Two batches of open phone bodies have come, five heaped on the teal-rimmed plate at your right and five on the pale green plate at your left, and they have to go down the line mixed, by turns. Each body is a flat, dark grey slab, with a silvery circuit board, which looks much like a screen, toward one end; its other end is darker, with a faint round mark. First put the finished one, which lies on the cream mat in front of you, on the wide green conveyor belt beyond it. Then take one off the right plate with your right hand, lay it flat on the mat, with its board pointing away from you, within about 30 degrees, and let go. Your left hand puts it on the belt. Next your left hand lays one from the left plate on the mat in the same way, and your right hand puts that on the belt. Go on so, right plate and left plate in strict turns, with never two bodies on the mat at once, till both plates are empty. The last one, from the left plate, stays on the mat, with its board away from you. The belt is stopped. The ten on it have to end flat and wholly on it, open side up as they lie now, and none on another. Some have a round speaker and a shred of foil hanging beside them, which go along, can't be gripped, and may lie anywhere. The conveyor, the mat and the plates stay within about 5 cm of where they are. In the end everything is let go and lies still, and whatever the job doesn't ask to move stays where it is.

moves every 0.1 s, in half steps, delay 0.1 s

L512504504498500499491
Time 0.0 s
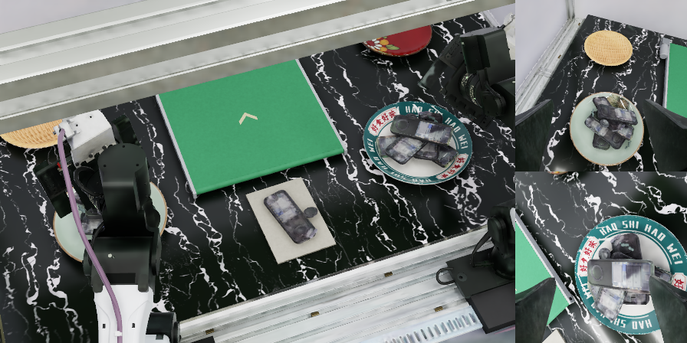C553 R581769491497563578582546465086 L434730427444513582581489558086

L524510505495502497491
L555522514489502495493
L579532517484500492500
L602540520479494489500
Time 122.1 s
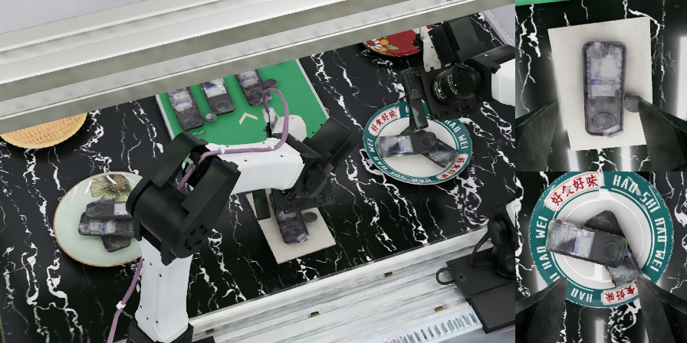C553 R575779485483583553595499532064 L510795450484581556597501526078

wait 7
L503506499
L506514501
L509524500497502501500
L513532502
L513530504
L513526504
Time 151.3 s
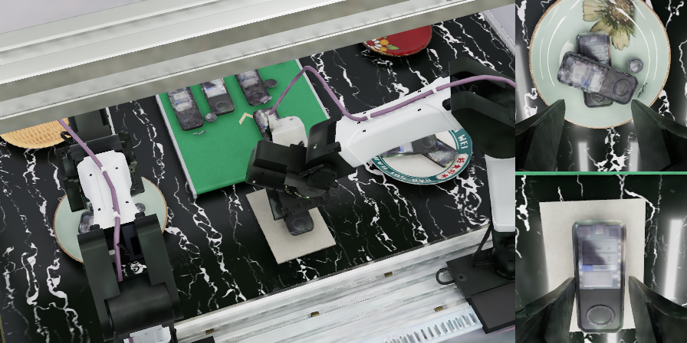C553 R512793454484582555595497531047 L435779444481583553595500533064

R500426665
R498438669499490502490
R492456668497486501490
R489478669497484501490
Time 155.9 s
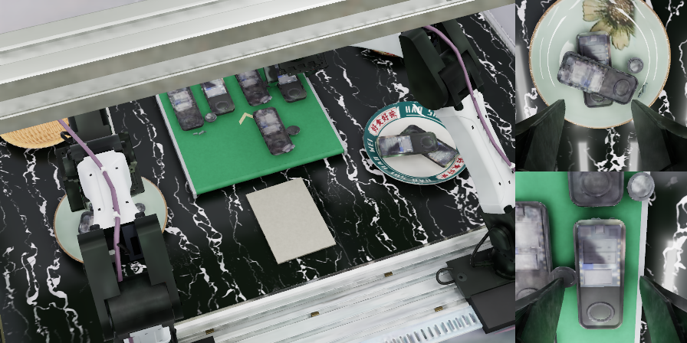C553 R513797529482583553594499533068 L435779444481583553595500533064

R509444496498496499500
R514428489496492498500
R541432467489474495500
R563430446481458493500
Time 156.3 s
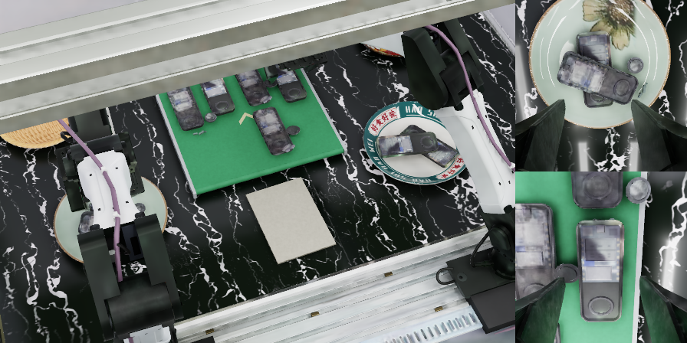C553 R514792527481585550593499538068 L435779444481583553595500533064

R599440422473434487500
R629456403465418480500
R645482385461402471500
R648504370459392466500
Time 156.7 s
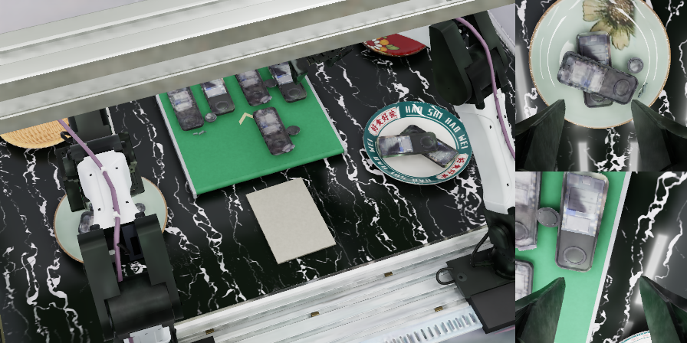C553 R532785518477592531576497565068 L435779444481583553595500533064

R646516361459386462500
R648516357461384458500
R644514364468388457500
R644512373474392458500
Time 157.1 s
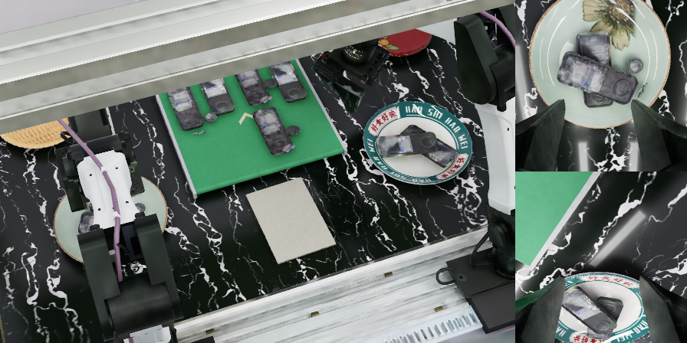C553 R550789502486599508541499591068 L435779444481583553595500533064

R624514395482408464500
R606516417489422468500
R573514447493444479500
R549514464494462486500
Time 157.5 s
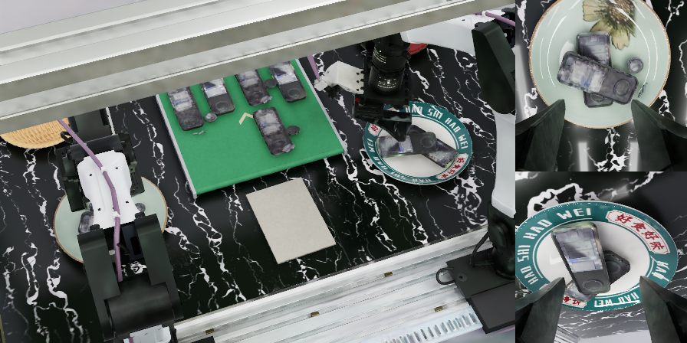C553 R566793489502600498502502600068 L435779444481583553595500533064

R528506480496478491500
R518502482496486496500
R513498482496492498500
R514498480495494497500
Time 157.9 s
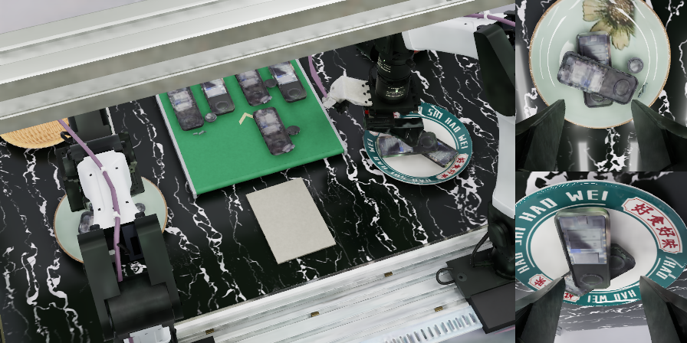C553 R567793490503600499496501600068 L435779444481583553595500533064

R513498478495496497500
R514498476495496497500
R513496478495496497500
R510496485
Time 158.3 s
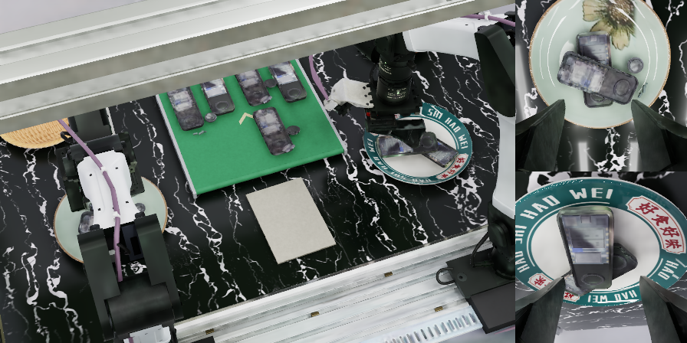C553 R568793488503600498495502600068 L435779444481583553595500533064

R505496489
R504500493
R503502495
R502502496
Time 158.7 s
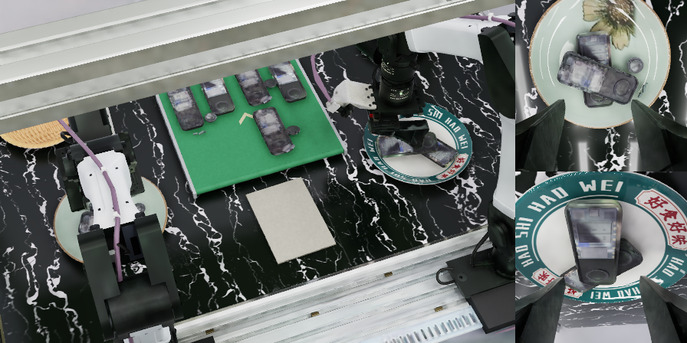C553 R569793487504600497494503600068 L435779444481583553595500533064

hold
hold
hold
R499510497502500496506
R498518495504500496506
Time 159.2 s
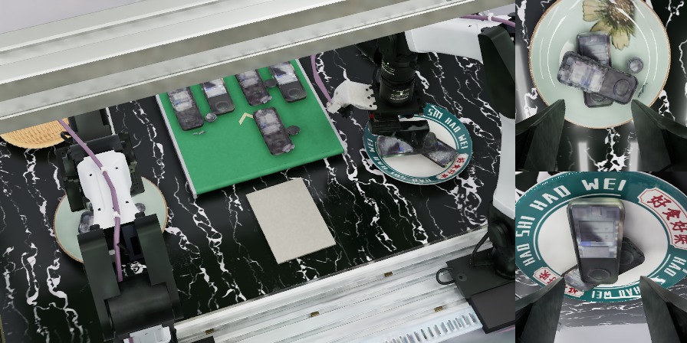C553 R569793487505600496494504600071 L435779444481583553595500533064

R498526495507500495505
R493528501509498496500
R489524508510500498500
R488522514511502501500
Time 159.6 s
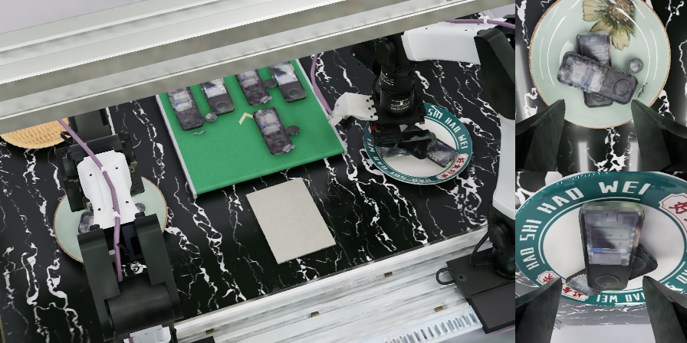C553 R570797485508600497491503600074 L435779444481583553595500533064

R489522513508504502500
R490524511505504503500
R489522508504504502500
R491522509
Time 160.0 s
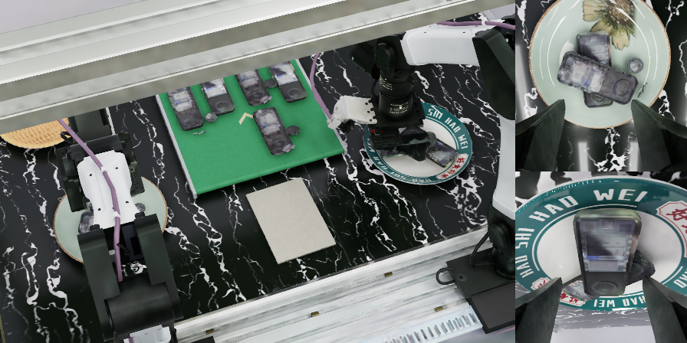C553 R570798486508600499491501600074 L435779444481583553595500533064

R492520507
R493518505
R494518504
R495518502
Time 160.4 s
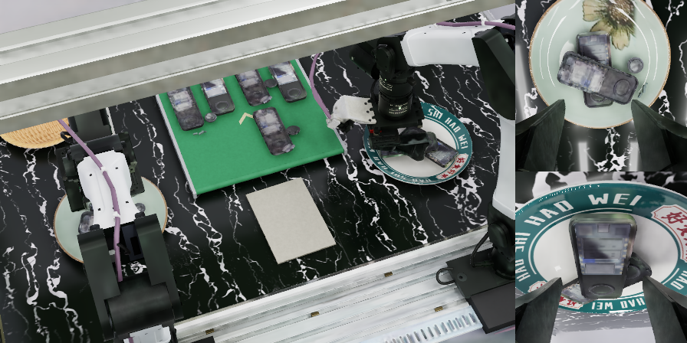C553 R569799486507600500491500600074 L435779444481583553595500533064

R495516502
R496508500
R497502501
hold
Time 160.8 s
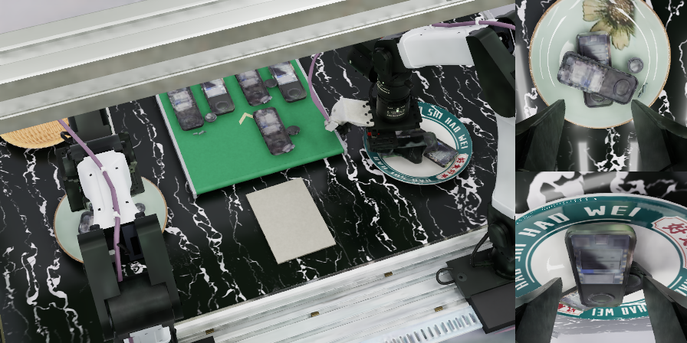C553 R569801486507600500493501600074 L435779444481583553595500533064

hold
hold
hold
R500498500500500500460
R500498500500500500460
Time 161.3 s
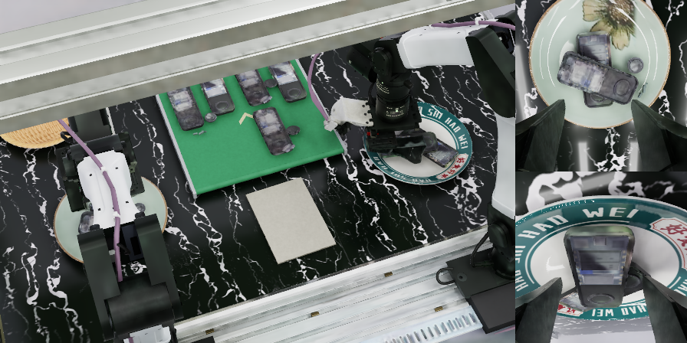C553 R569801486507600500493500600064 L435779444481583553595500533064

R500498500500500500460
R500498500500500500460
R500498500500500500460
R500498500500500500460
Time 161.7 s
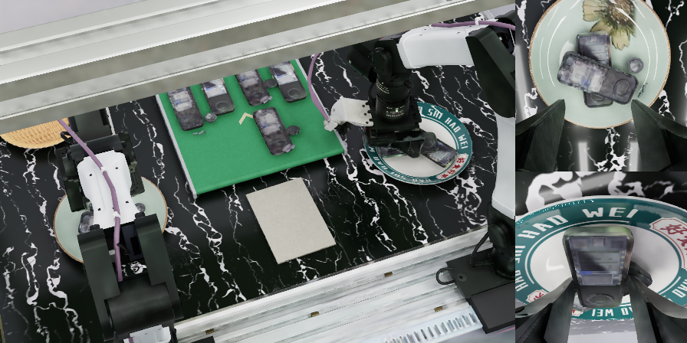C553 R569801486507600500493500600047 L435779444481583553595500533064

R500490500
R500482500
R498462499
R496440498
R474424489503514504490
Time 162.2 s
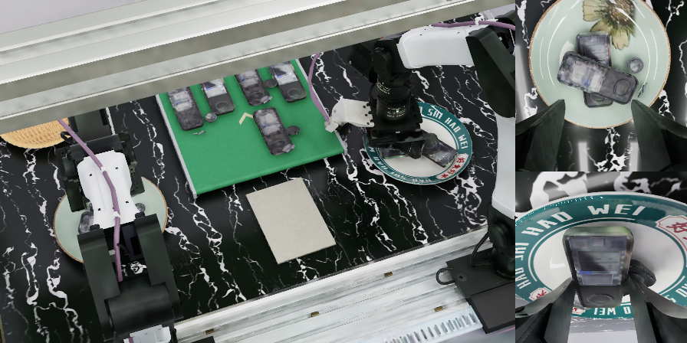C553 R569799485509600498493503600047 L435779444481583553595500533064

R452414480506528505490
R415426451505554507490
R389442427504576506490
R369464405501600507490
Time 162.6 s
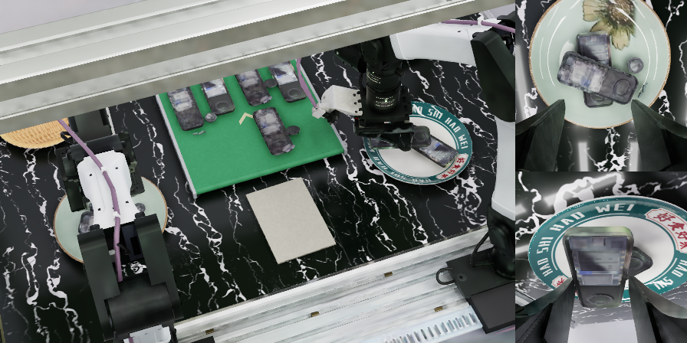C553 R559790481507600501508499600046 L435779444481583553595500533064

R357482393499616506490
R354504389496632507490
R355516392496640507490
R362518404498634508490
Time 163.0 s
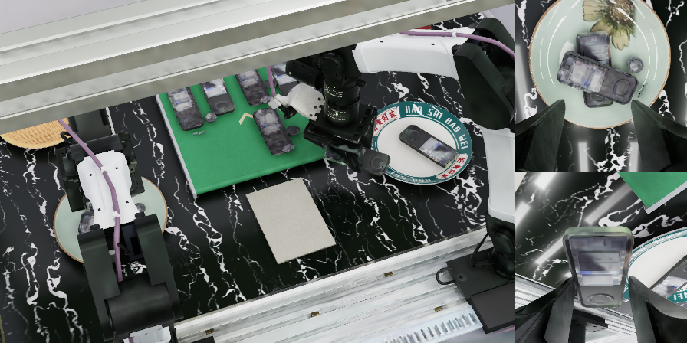C553 R538790465505600500555497584046 L435779444481583553595500533064

R365520417501624507490
R378518435503600508490
R388518446503578508490
R410520462503556508490
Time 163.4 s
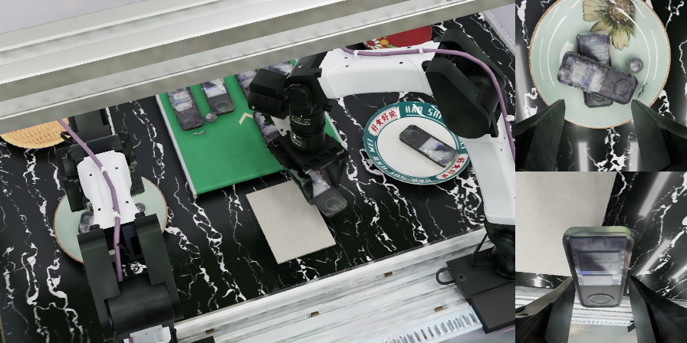C553 R522794452505600498587497549046 L435779444481583553595500533064

R424522473502542510490
R445530486501528507490
R458534495501520507490
R468532502501512507490
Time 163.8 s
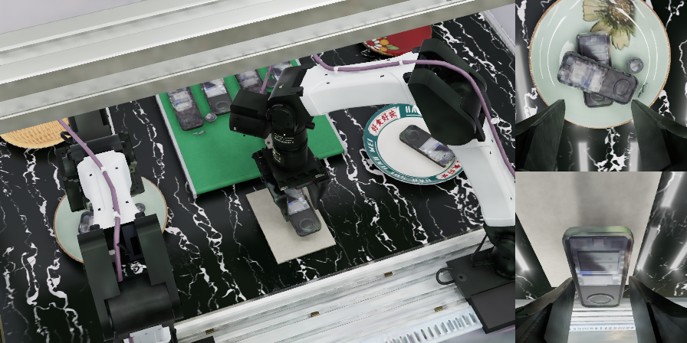C553 R514799448504600499594496534047 L435779444481583553595500533064

R474528503500508509490
R481524502501504507490
R489524499
R492520498
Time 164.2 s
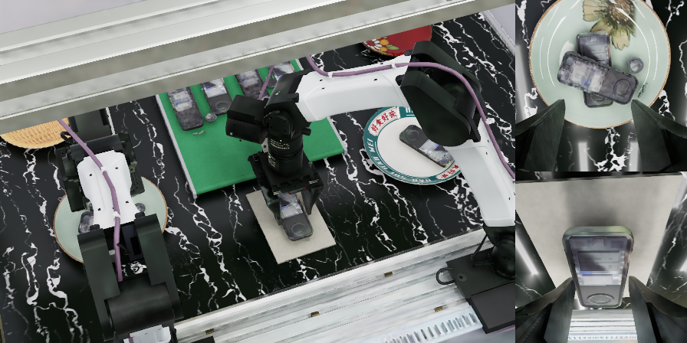C553 R513801448502600500595498532047 L435779444481583553595500533064

R494516499
R494514499
R496512500
R496512498
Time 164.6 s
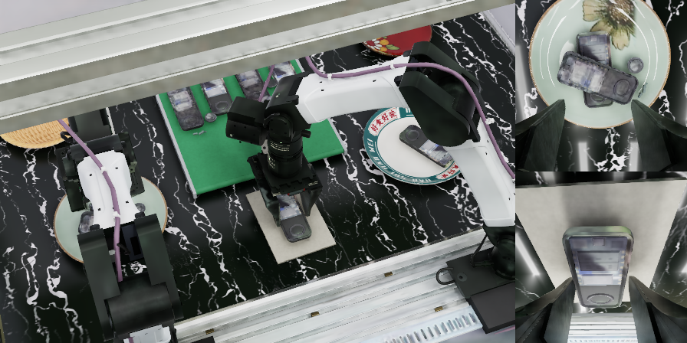C553 R512802448501600500595499532047 L435779444481583553595500533064

R496510498
R498510499
R499506497
hold
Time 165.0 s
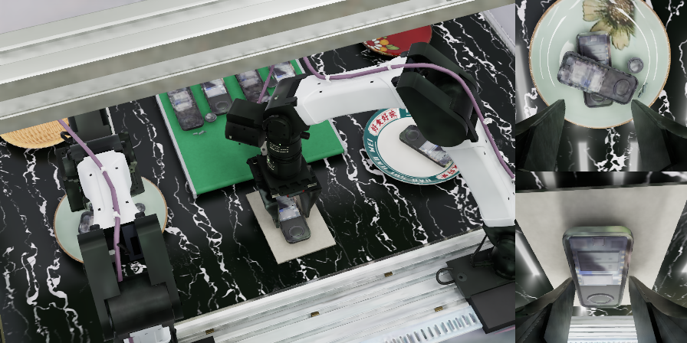C553 R512804448501600500595499532047 L435779444481583553595500533064

hold
hold
hold
hold
R500498500500500500518 L500500500500500500514
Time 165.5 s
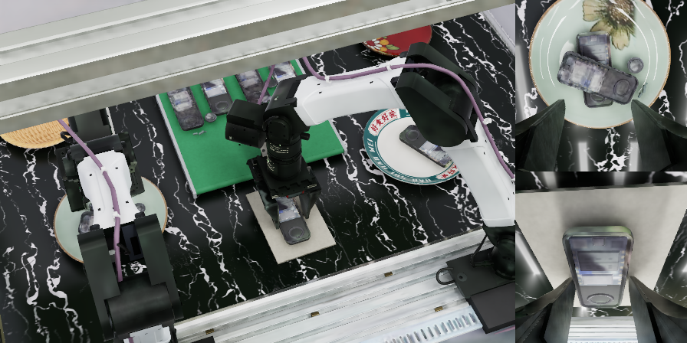C553 R512804448501600499595499532047 L435779444481583553595500533066

R500496500500500500518 L500500500500500500514
R500494500500500500518 L500500500500500500511
R500492500
R500476500
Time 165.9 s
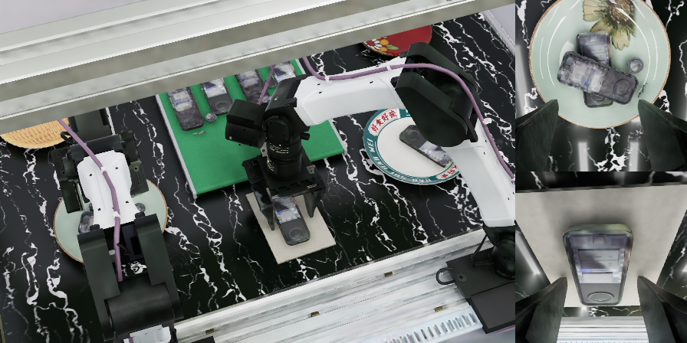C553 R512804448501600499595499532064 L435779444481583553595500533078

R500460500
R506436505 L515502501
R510414512504500504500 L530504504
R535400529513500509500 L569508505
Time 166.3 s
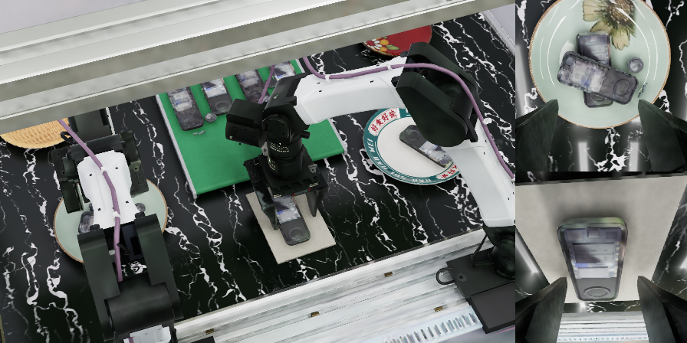C553 R513801448504600498595497532064 L435779444481583553594500533078

R560390546521500513500 L605510505
R597394569530498515500 L640514505
R631408592538498513500 L654512505504490500500
R651432605544498511500 L657518503504484500500
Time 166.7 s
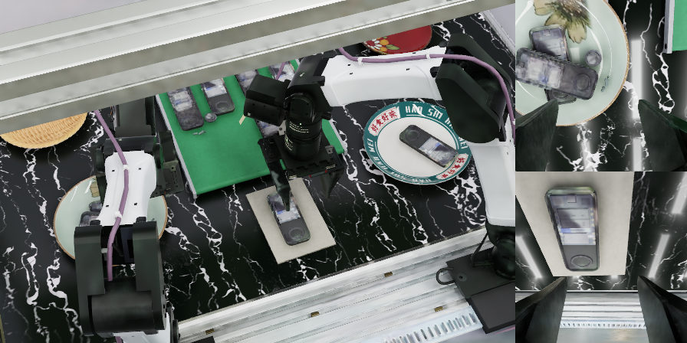C553 R524788452497600506595501531064 L456780446486583554597500525078

R648442612549496513500 L654528501502480501500
R642454614553492515500 L649534505501476503500
R639458616555490516500 L649526514505476503500
R638466618555490514500 L651514524513476500500
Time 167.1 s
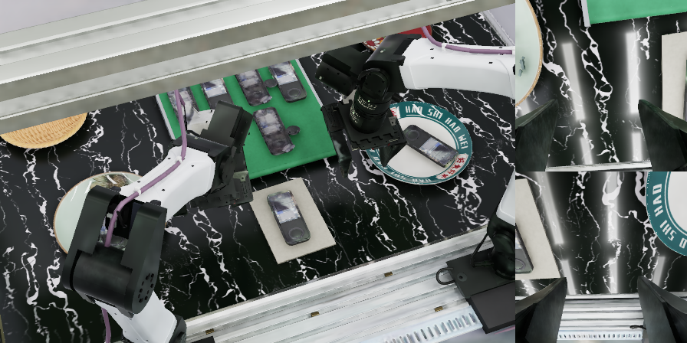C553 R552782466491596526596502528064 L487788445485585551597502524078

R636470617556490513500 L648514525513478500500
R618476608553488511500 L623518522513480500500
R599478597549486509500 L603522518511482501500
R559482574538484508500 L559516512510484503500
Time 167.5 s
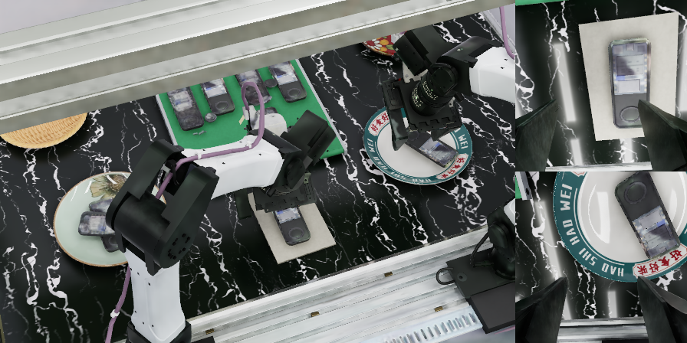C553 R571781477488590542597501525064 L506793447484584552596501527078

R531484558530482506500 L532508512510486503500
R508484542522484504500 L511496510508488502500
R497482532519486503500 L504488511508492502500
R498480526516492504500 L504486511508494502500
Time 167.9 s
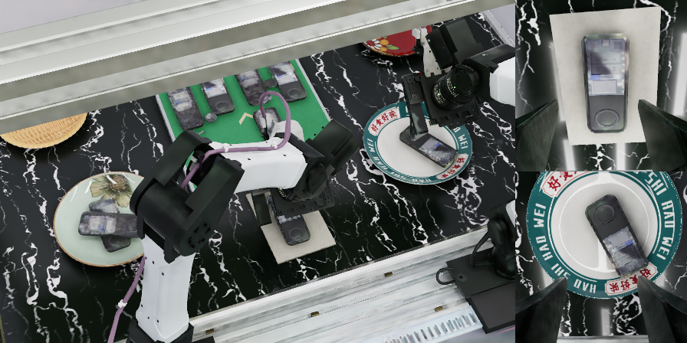C553 R575781482484586548595501531064 L510796448483584552595501531078

R499482524514494503500 L503486508507496504500
R501482521513496502500 L503486508507496504500
R501482521513498502500 L503486508507496504500
R502484519511498501500 L502488505506498505500
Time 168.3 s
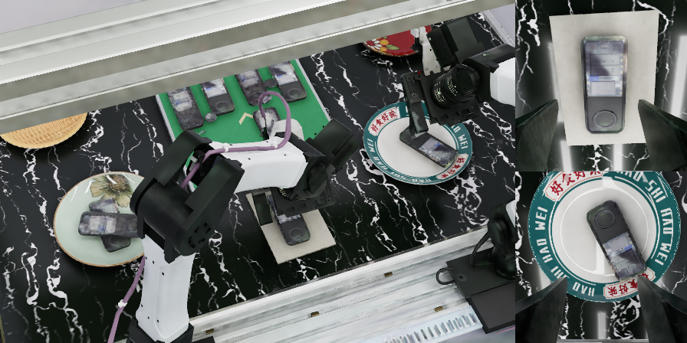C553 R575780483483585549595500532064 L510795449482583553595500533078

R500488513508500502500 L499494502
R500494509 L495500497
R498496504 L495504497
L496502498
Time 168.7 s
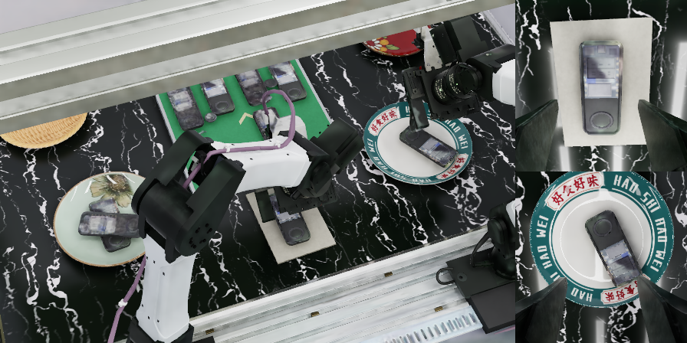C553 R575779485482583552594500533064 L510794449480581555594501533078

hold
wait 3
L504508500
L508514502
L509526504
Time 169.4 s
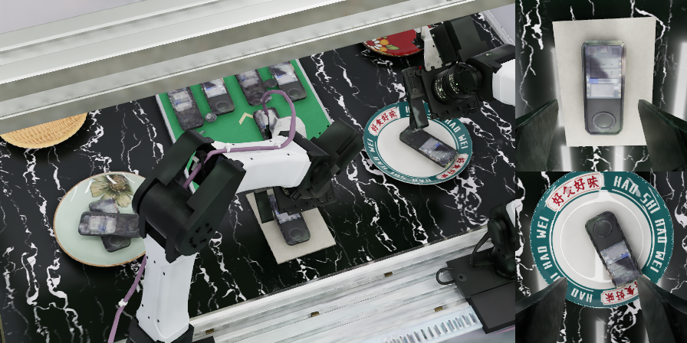C553 R575779485482583552594500533064 L510795449479582554594503533078

L511532505
L513530506
L511526505503500495500
L508524502503500495500
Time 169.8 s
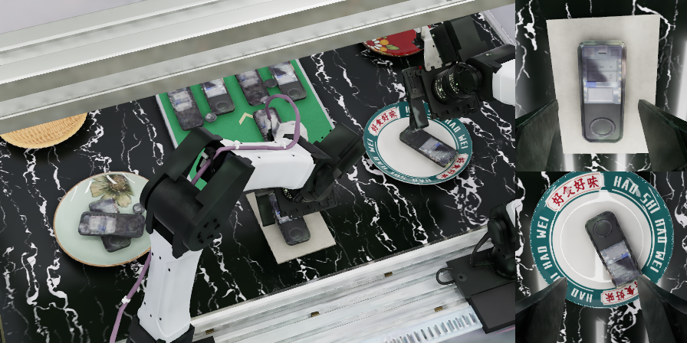C553 R575779485482583552594500533064 L511799450479582554594503533078

L503526499
L500528496
L497528492
L497524492
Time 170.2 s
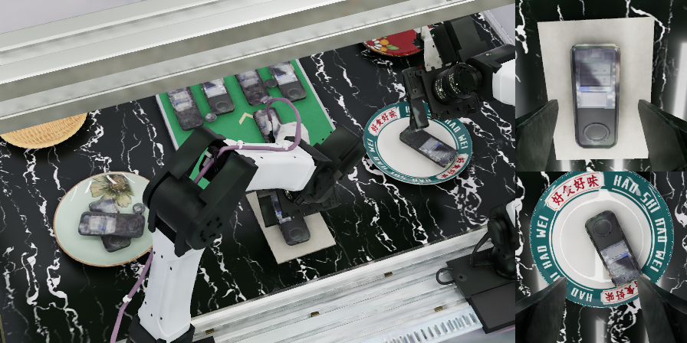C553 R575779484482583552594500533064 L512800450480581554594502533078

L497518492
L499516493
L499516493
L497516492
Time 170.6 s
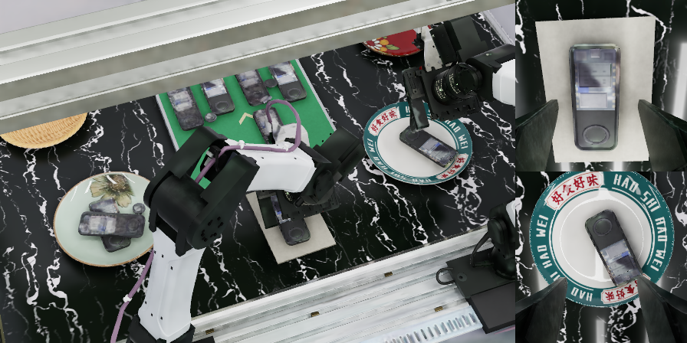C553 R575779484482583552595500533064 L511801450480581555594501533078

L497514492
L500508496
hold
hold
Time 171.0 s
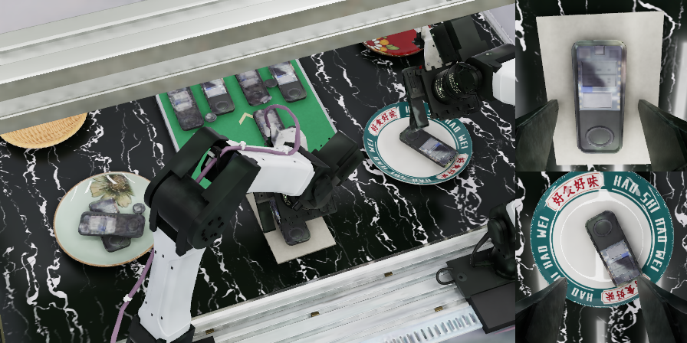C553 R575779485482583552595500533064 L511803450480581554594501533078

hold
hold
hold
L501500498498500499460
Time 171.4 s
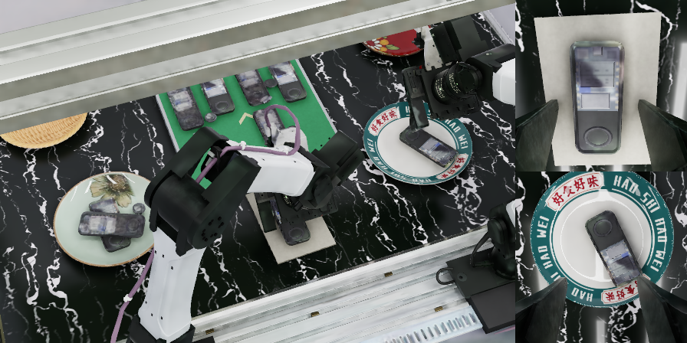C553 R575779485482583552595500533064 L511802450480581555594501533078

L501500498498500499460
L501500498498500499460
L501500498498500499460
L500500500498500499460
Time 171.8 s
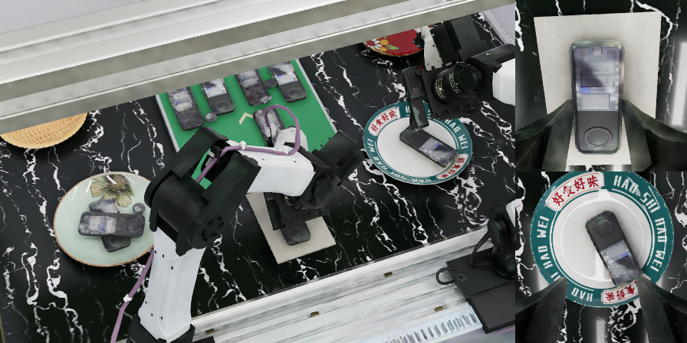C553 R575779485482583552595500533064 L511803450480581555594501533046

L500500500498500499460
L500492500
L500482500
L499458502
L498434504
L486410524
